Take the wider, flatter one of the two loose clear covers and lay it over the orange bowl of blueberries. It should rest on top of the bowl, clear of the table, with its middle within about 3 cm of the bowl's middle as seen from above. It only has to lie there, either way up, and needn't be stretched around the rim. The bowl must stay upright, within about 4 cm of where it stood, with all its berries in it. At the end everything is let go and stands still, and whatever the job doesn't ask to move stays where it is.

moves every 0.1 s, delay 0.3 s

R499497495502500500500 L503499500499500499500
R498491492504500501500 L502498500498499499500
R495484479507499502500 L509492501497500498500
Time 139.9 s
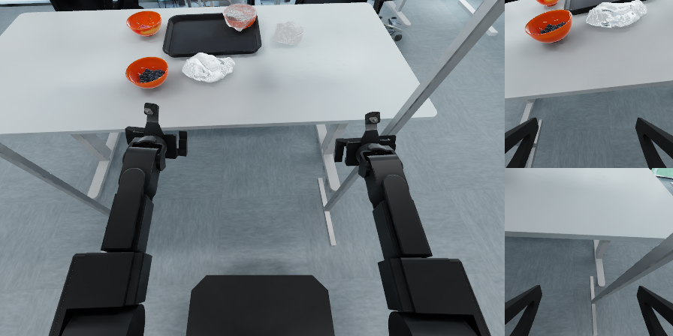C560 R575632348510554584599485497099e580607229 L437626351490551586599516502099e434607232

R493475471511498503500 L518488502495501497500
R492467461514498504500 L527480506495501495500
R490462456515498504500 L531476509495501494500
R489459454516499504500 L532475508495501493500
R488459455516499505500 L532477507494501493500
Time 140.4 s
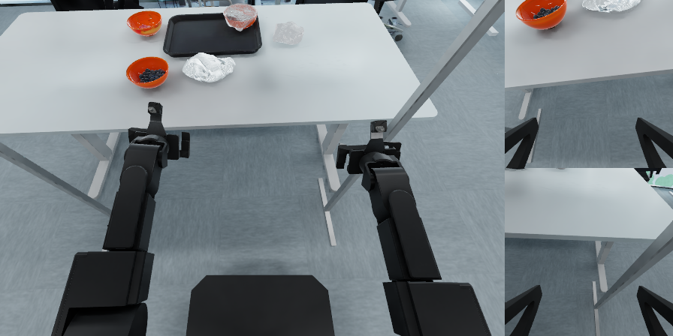C560 R573625338506544590599489498099e580607217 L442627349491562578599514501099e436607235

R488459455516498505500 L531478506494501493500
R490459455516498504500 L531478507494502494500
R492466461513499504500 L526481506496501494500
R493472469510499504500 L522483506497501495500
R496480481507500503500 L516489503498501496500
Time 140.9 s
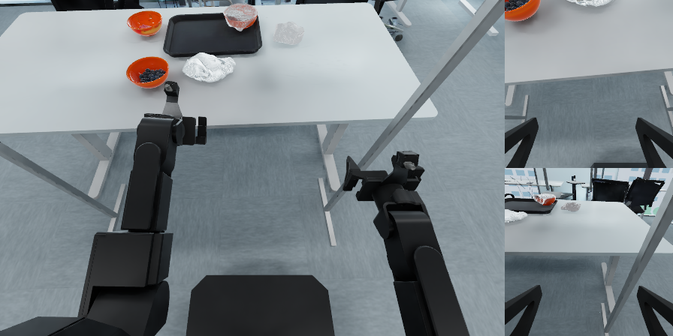C560 R569609317502521598600496499099e578603195 L454620350497573568600507498099e442607243

R498486487505500501500 L511490504500500497500
R499492494503500501500 L506494503
R500496497 L505494503e497499504
R501496500 L503495503e496499503
R500496500 L502495503
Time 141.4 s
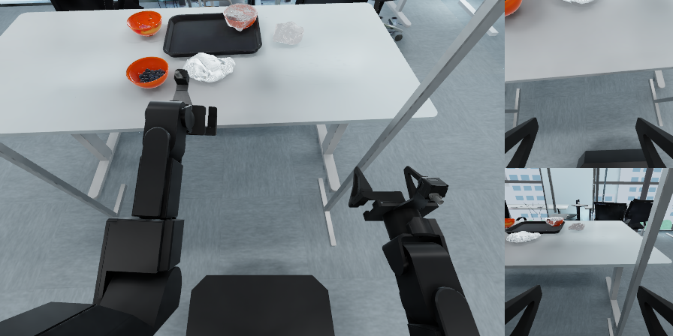C560 R566600306499509600600500501099e577598181 L461616351501578563600502496099e446606248

R500496500 L497496503
L497496502
L497497501
L497498501
L497499501
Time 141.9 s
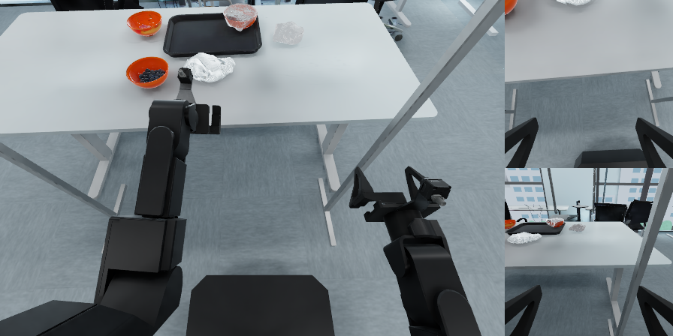C560 R566599306499509600600500501099e577598181 L463615351502578563600501496099e447606249

hold
hold
hold
B505500501
B510501501
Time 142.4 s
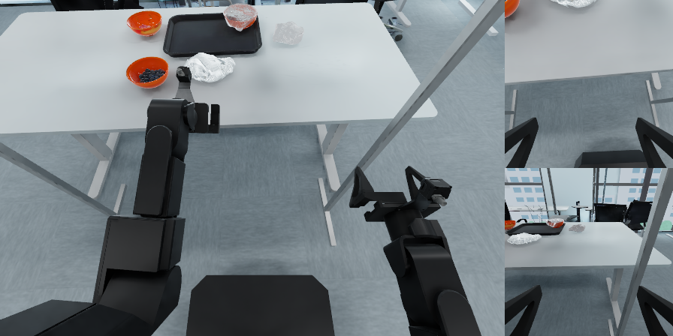C560 R566599306499508600600500501099e576598182 L463614352502577563600500496099e446606250

B515501500
B519502500
B520502500
B520503500
B520503500
B520503500
B521503500
B521503500
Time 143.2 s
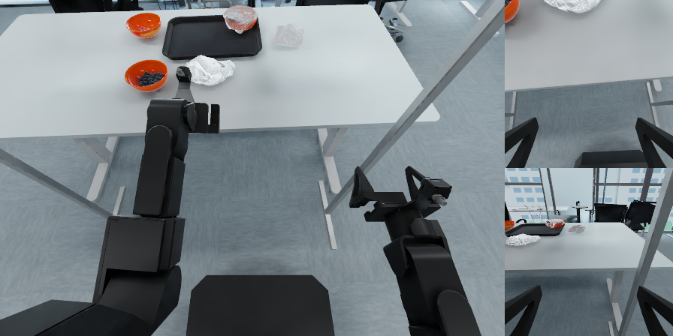C561 R567596309500508600600500500099e577595184 L464611356502577564600500496099e447603253

B521503500
B521503500
B520503500
B520503500
B520503500
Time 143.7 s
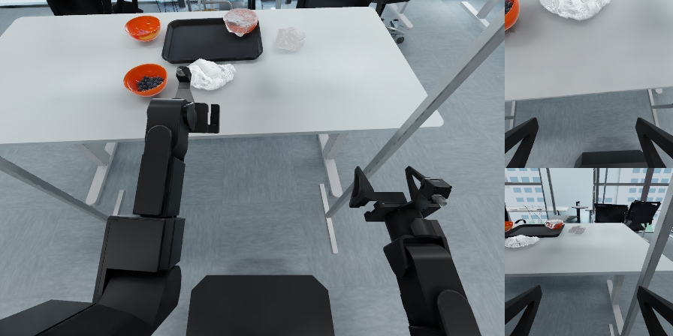C560 R561601309501508600600500499099e570600185 L459616357503577563600500495099e441607254

B520503500
B521503500
B521503500
B521503500
B520503500
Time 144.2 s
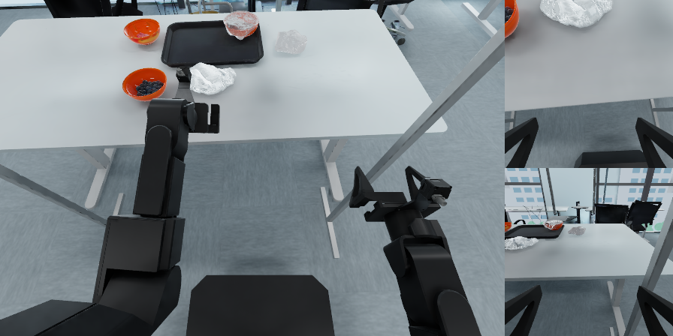C560 R561597311500508600600500500099e570596186 L458612358503577563600500495099e441603256

B520503500
B520503500
B520503500
B521503500
B521503500
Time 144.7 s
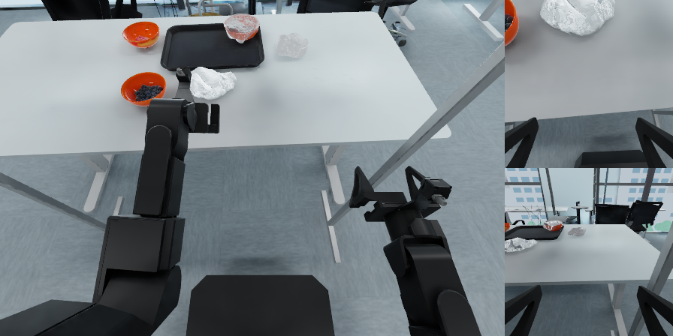C560 R565597309500508600600500500099e575597184 L462613355502577564600500496099e445604253

B521503500
B521503500
B520503500
B520503500
B520503500
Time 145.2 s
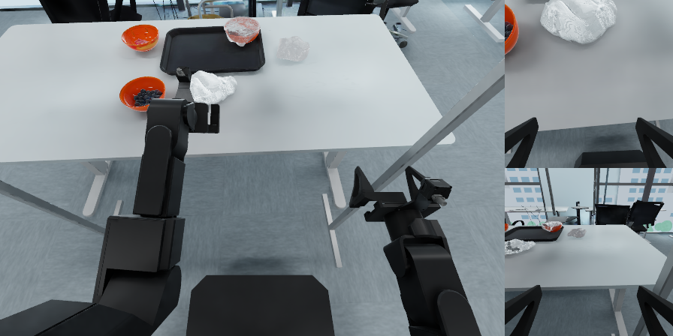C560 R565597309501508600600500499099e574596184 L462613357503577563600500495099e444604254

B520503500
B521503500
B521503500
B521503500
B521503500
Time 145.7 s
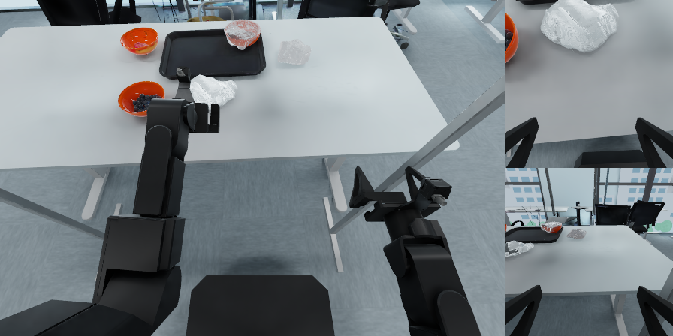C560 R564598309499508600600500501099e575598184 L461614354502577564600500496099e444605252

B520503500
B520503500
B520503500
B520503500
B520503500
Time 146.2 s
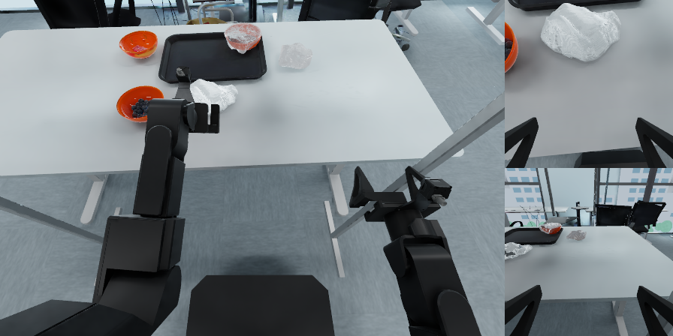C560 R565599308500508600600500500099e575598183 L463614355502577563600500496099e445605253

B521503500
B521503500
B521503500
B521503500
B520503500
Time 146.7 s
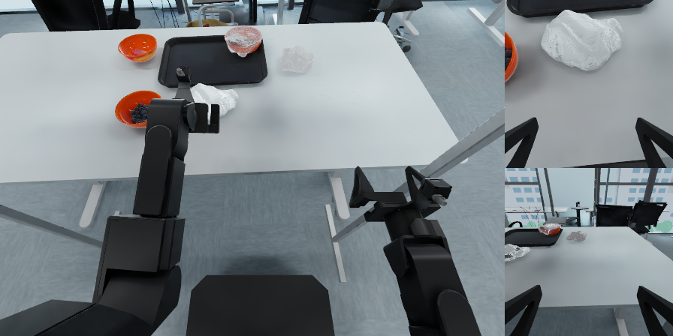C560 R567597307500508600600500500099e577596182 L464612353502577564600500496099e447604251

B520503500
B520503500
B520503500
B521503500
B521503500
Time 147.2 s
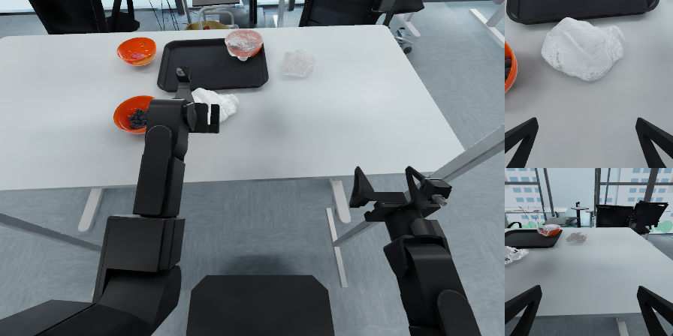C560 R564597308500508600600500500099e574596184 L461613355502577564600500496099e444604253

B521503500
B521503500
B520503500
B520503500
B520503500
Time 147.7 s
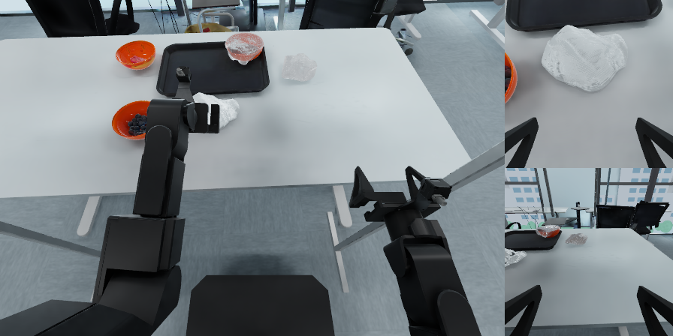C560 R562596307500508600600500500099e571596182 L459612354502577564600500496099e442603251

B520503500
B521503500
B516502500
B511502500
B506502500
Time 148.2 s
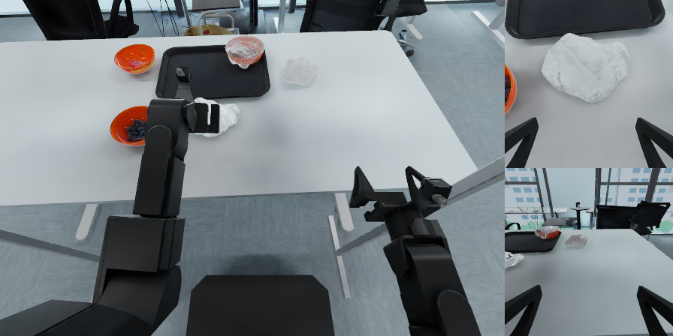C560 R562599310500508600600500500099e571598185 L459614357502577564600500496099e441606254

hold
hold
hold
hold
L499504504499499500460
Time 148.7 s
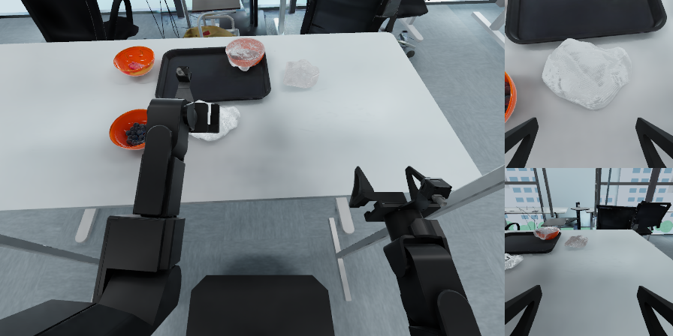C560 R565598307501508600600500499099e574597182 L463614355503577564600500495099e445605253

L497507509499498499460
L494516521496495499460
L490528529493492499479
L488537537491490500495
L489542540489490500500e505481543
L494540534489492499500e504480540
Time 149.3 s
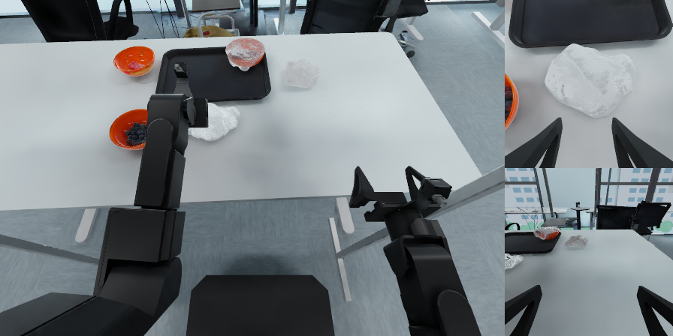C560 R566598307501508600600500499099e574597182 L460616363500578563600499501045e445602259

L496536526491494499500
L499530514493496499500
L503526505493497499500
L507517500495499498500
L509510499497500498500
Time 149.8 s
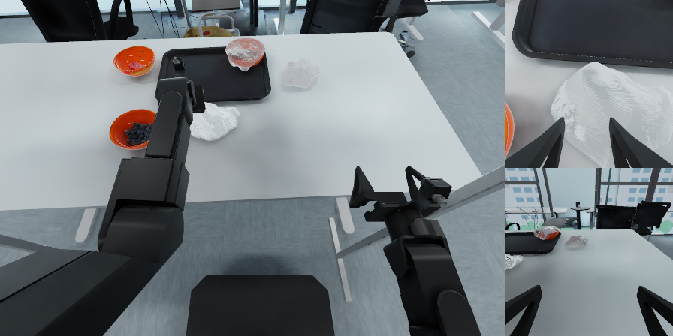C560 R566598307501508600600500499099e574597182 L453627379490583555599501515045e446595275

L509507499
L510507498
L510507498
L509506498
L507505499
L503503500
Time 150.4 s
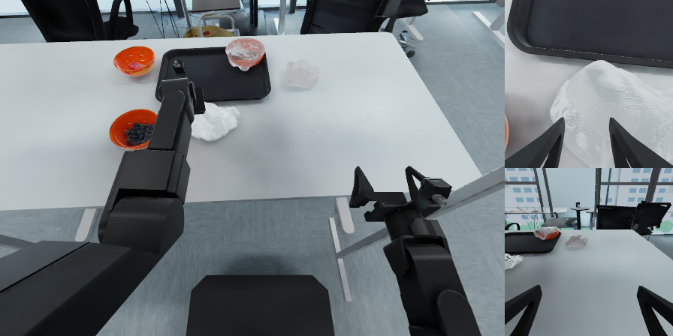C560 R566598307501508600600500499099e574597182 L453630380490584553599501517045e446593277

L501502500
hold
hold
L502508500
L501514500
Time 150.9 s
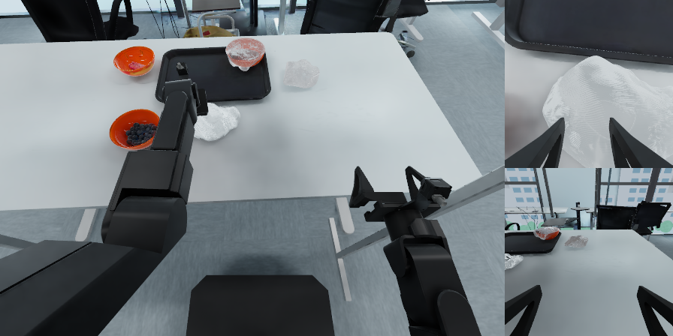C560 R566598307501508600600500499099e574597182 L454631380491585552599500517045e447593277

L501517498
L501515498498501500500
L501510499
L501508499
L501507500
L501509499
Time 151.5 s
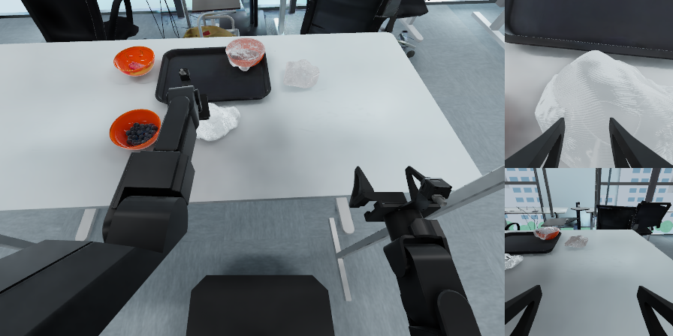C560 R566598307501508600600500499099e574597182 L455637380491585552599500516045e448593278

L501509499
L501508499e494498502
L501505500e494498502
L496502501500502503500
L492500501
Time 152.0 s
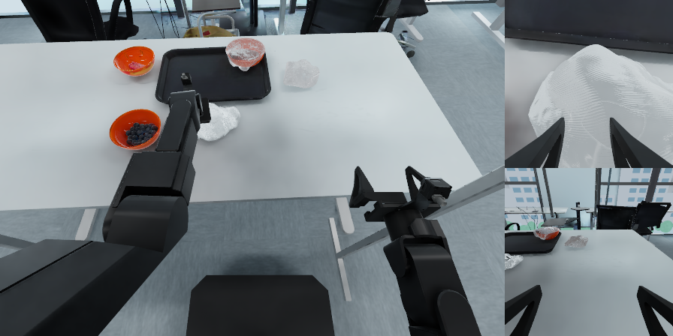C560 R566598307501508600600500499099e574597182 L455640379492585552599499517045e448593278

L491500500
L491500499
L491500500
L491500500
L494500500
L498500500
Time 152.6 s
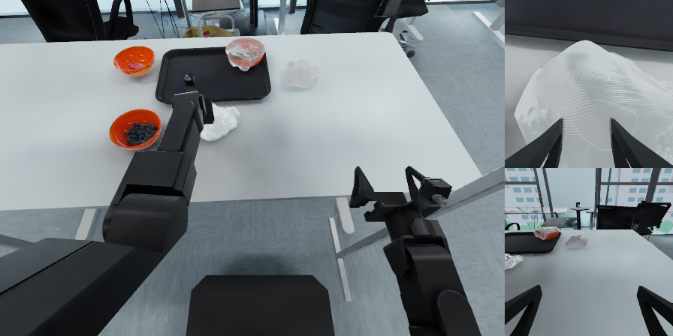C560 R566598307501508600600500499099e574597182 L457640380493585552599498516045e447593278

hold
hold
hold
L500500500500500500460
L500500500500500500460
L500500500500500500469
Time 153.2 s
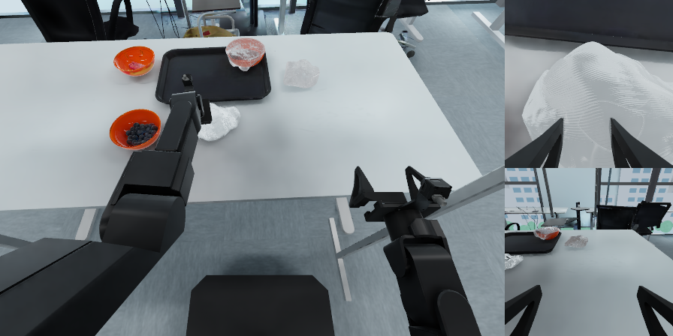C560 R566598307501508600600500499099e574597182 L456640380492585552599499516045e447593278

L500501500500500500489
hold
hold
hold
hold
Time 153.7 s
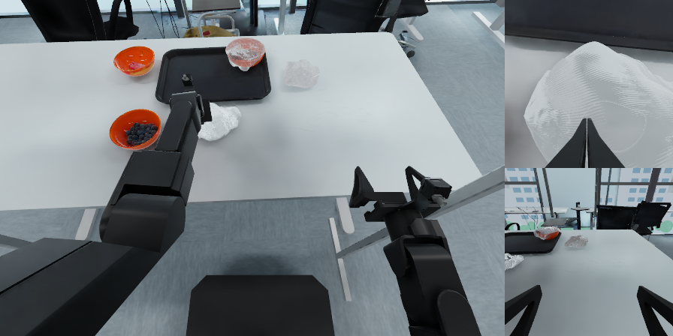C560 R566598307501508600600500499099e574597182 L456640380492585552599499516001e446593278

hold
L500490500
L500479500
L497463501
L493452502503500502499
L488447502504499502499
L487449500504499501499
L490466502504500501499
L494483503504500501499
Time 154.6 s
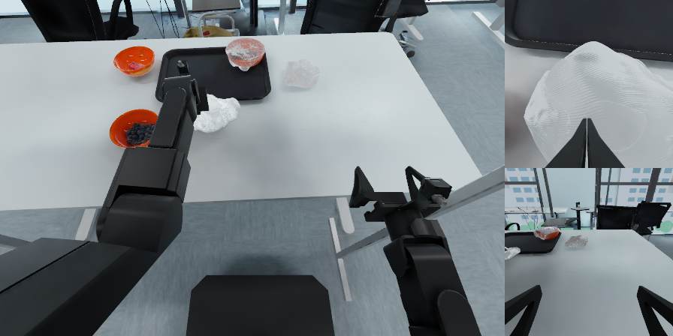C560 R566598307501508600600500499099e574597182 L455625379493587549599499516001e445592278

L498497500
L499498500
L499497501
L499497501
L499498500
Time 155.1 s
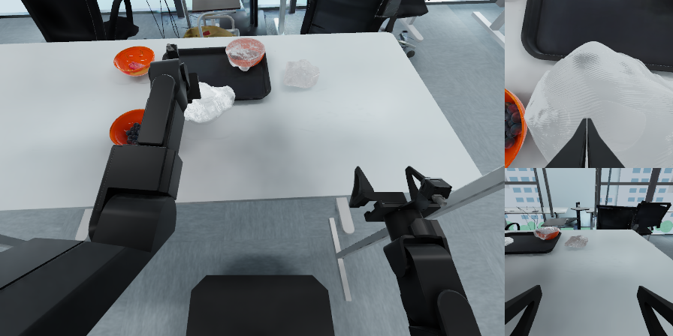C560 R566598307501508600600500499099e574597182 L452618379493586551599499516001e443592278

hold
hold
hold
hold
L495501498
L489501497
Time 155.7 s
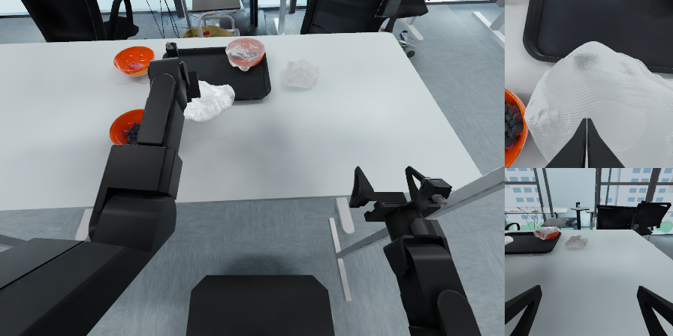C560 R566598307501508600600500499099e574597182 L452617379492585552599499516001e442592278

L474501492
L461504488
L450505483
L446504482
L444502482500498500499
L444502483
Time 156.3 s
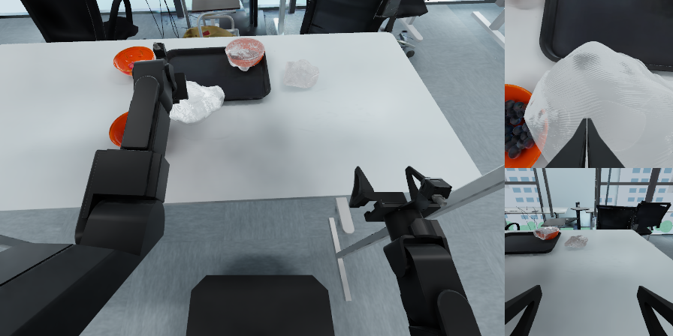C560 R566598307501508600600500499099e574597182 L442616377491585553599501515001e436593275

L447503483
L446503482
L453503484
L462504487
L477506491
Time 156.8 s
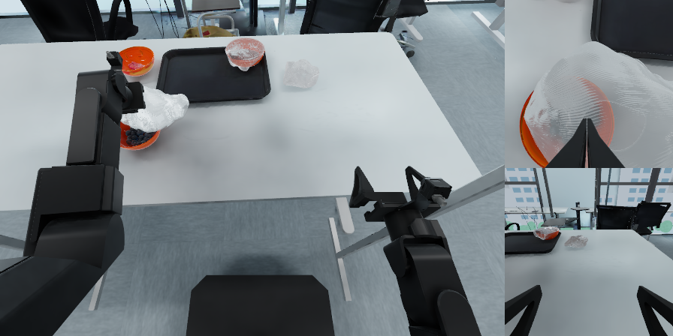C560 R566598307501508600600500499099e574597182 L413617369490585552599502515001e420592267

L485509492499499498499
L494511494498499497499
L498511495498499497499
L499508497499499497499
L499508497498499497499
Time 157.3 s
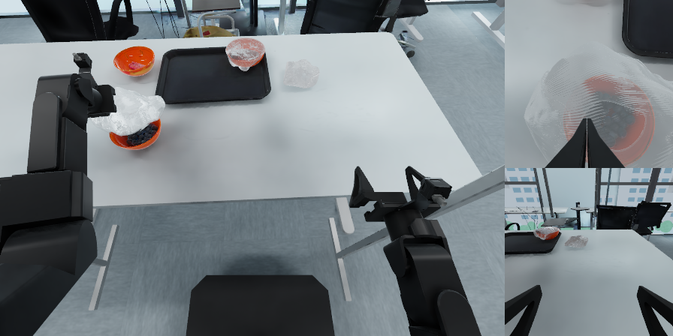C560 R566598307501508600600500499099e574597182 L402615366489584554599503516001e413590263

L500508497498499497499
L500508497
L499505498
L499504498
L499503498
L499502499
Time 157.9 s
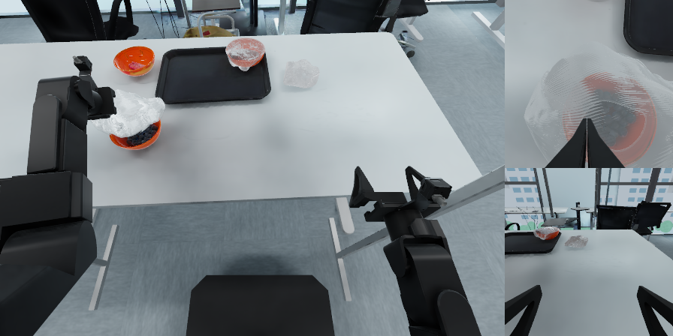C560 R566598307501508600600500499099e574597182 L402616365490584553599501516001e413590262

hold
hold
hold
hold
L500507499
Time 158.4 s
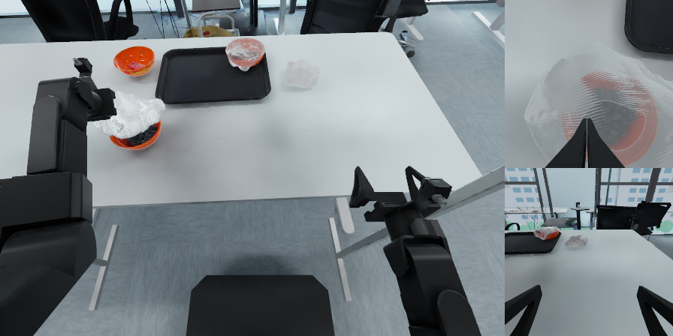C560 R566598307501508600600500499099e574597182 L401617365490585552599501517001e413590262

L500513499
L501517497
L502516497499501500499
L504511498
L504509499
L504509500
L504510499
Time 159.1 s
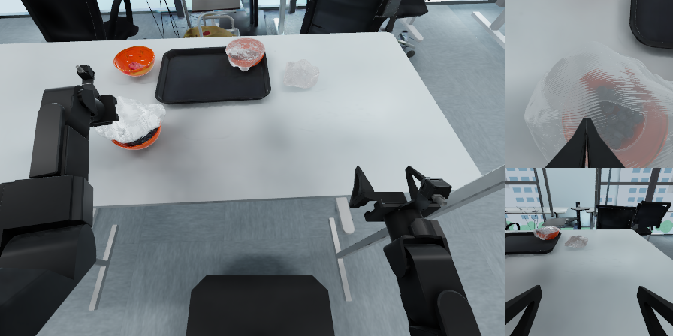C560 R566598307501508600600500499099e574597182 L400622364490585552599501517001e413591261

L505511499
L505510499
L506507500
L506504500
L506503501
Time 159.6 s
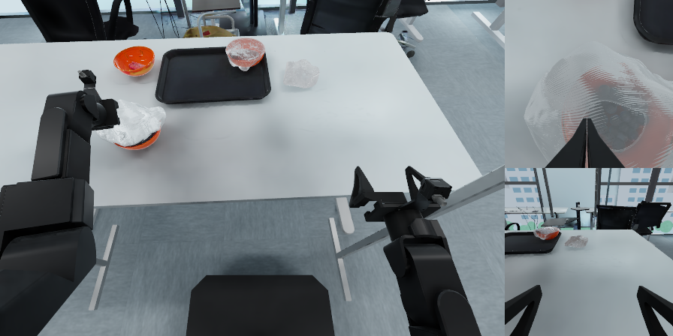C560 R566598307501508600600500499099e574597182 L400625364490584553598501517001e413591260

L506502501
L503502500
L503501500
L503501500
L503501501
L503501501
L502501500
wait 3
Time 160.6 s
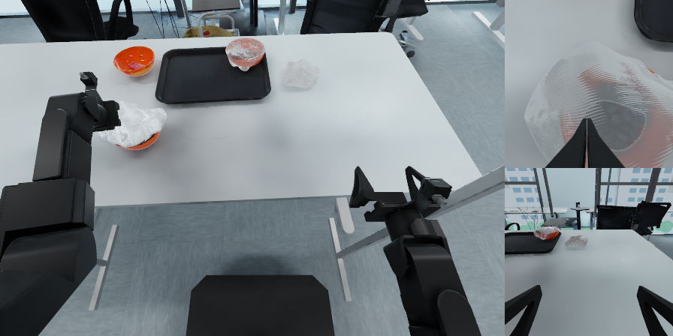C560 R566598307501508600600500499099e574597182 L400626364490585552599501517001e413591260

L500500500500501500534
L500500500500501500534
L500500500500500499526
L499500500500500500507
hold
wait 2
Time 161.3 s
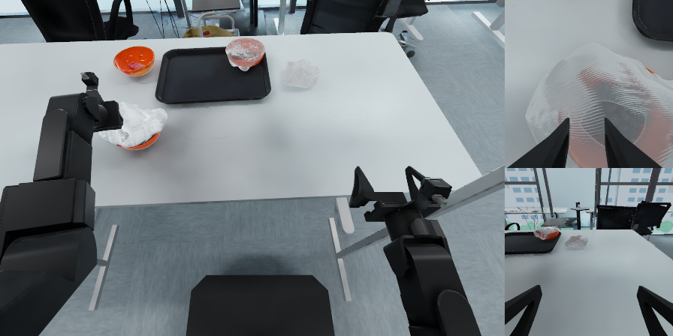C560 R566598307501508600600500499099e574597182 L401626364491585552599501516033e413591260

L499488500
L499477500
L501460497
L505450492504500500500
L508450481505500500500
L508457471504500501500
L505473480504501501500
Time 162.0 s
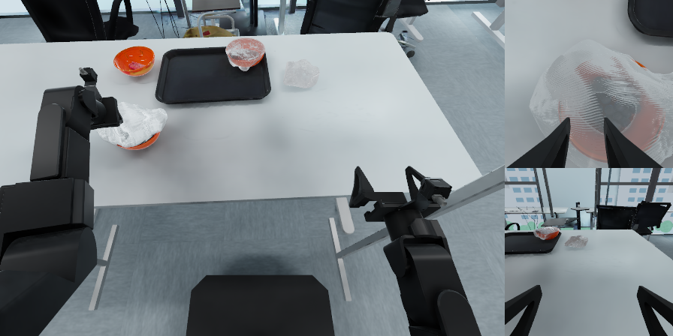C560 R566598307501508600600500499099e574597182 L403620361492587549599501516034e413592259

L500483495504501501500
L497490502
L496491502
L496492502
L496492502
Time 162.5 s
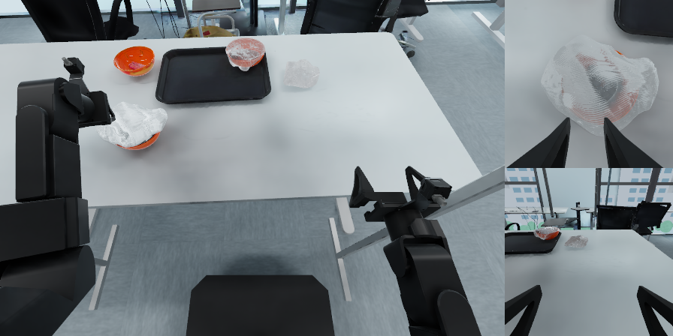C560 R566598307501508600600500499099e574597182 L406609352492586550599500515034e413594253

L497493502
L498495502
L499496502
L499498501
hold
hold
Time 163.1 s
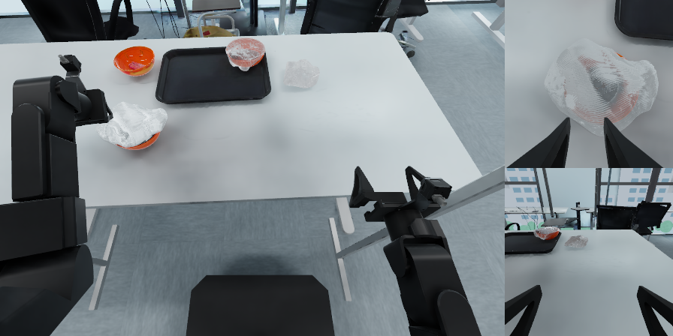C560 R566598307501508600600500499099e574597182 L406607353492585551599501515034e412594253

hold
hold
hold
hold
hold
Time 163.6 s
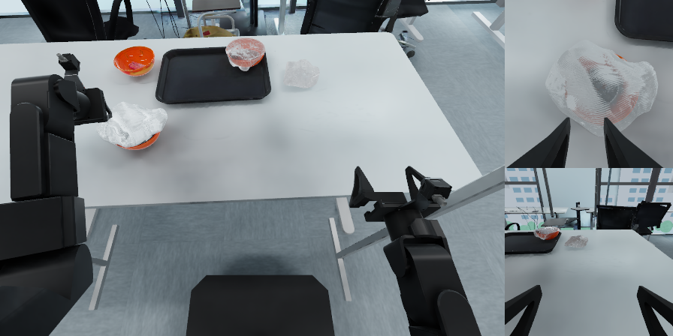C560 R566598307501508600600500499099e574597182 L405607353491585552599501516034e412593254

hold
hold
hold
hold
hold
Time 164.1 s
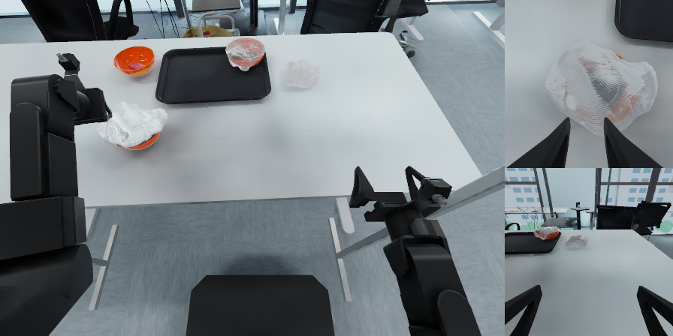C560 R566598307501508600600500499099e574597182 L405607353491585552599500516034e412593254

hold
hold
hold
hold
hold
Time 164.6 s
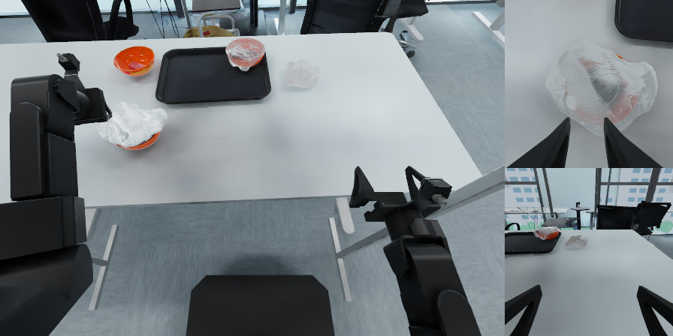C560 R566598307501508600600500499099e574597182 L405607353491585552599500516034e412593254

done
